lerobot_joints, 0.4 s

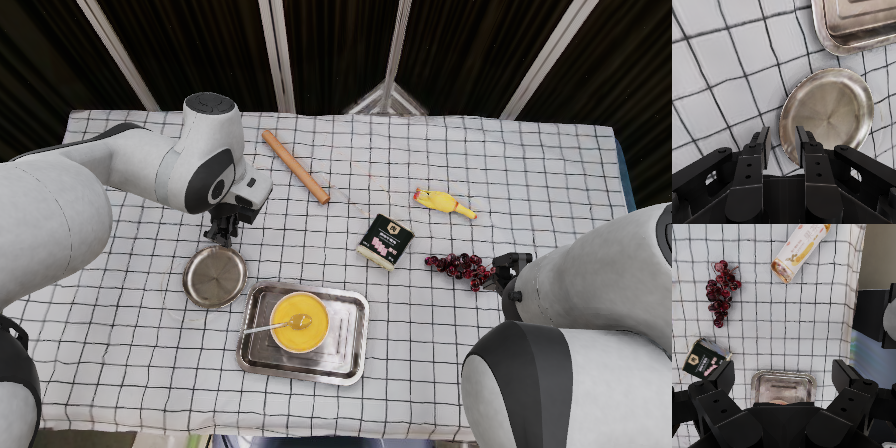R joints 0 -41 -1 -153 1 113 45, 331 -247 307, 1 2 -100, -100 0 -1, 85. L joints 12 28 -21 -115 16 123 44, 519 194 65, -29 10 -95, -91 28 31, 24. Camera 250 -26 858, 36 0 -93, 4 -100 2
{"right_j1.pos": 0.4, "right_j2.pos": -40.7, "right_j3.pos": -0.6, "right_j4.pos": -153.2, "right_j5.pos": 0.5, "right_j6.pos": 112.8, "right_j7.pos": 44.8, "right_grip.pos": 100, "left_j1.pos": 12.5, "left_j2.pos": 28.0, "left_j3.pos": -21.1, "left_j4.pos": -115.4, "left_j5.pos": 15.6, "left_j6.pos": 122.9, "left_j7.pos": 44.0, "left_grip.pos": 28}

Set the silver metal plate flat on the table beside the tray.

{"right_j1.pos": 0.4, "right_j2.pos": -40.7, "right_j3.pos": -0.6, "right_j4.pos": -153.2, "right_j5.pos": 0.5, "right_j6.pos": 112.8, "right_j7.pos": 44.8, "right_grip.pos": 100, "left_j1.pos": 12.7, "left_j2.pos": 29.3, "left_j3.pos": -20.8, "left_j4.pos": -114.8, "left_j5.pos": 15.9, "left_j6.pos": 123.3, "left_j7.pos": 45.4, "left_grip.pos": 28}
